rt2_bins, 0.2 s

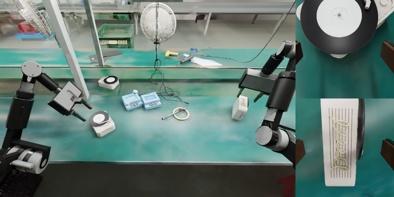R 689 -534 130, 15 -8 -99, -45 -89 0, 74. L 614 316 89, -5 -52 -86, -100 9 0, 74. Base. Head 0 43. Camera 130 0 637, 74 0 -68, 0 -100 0

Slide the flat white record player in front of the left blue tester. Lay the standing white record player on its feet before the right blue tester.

0 128 128 127 128 128 128 0 128 129 127 128 128 130 0 128 128 128 128 128
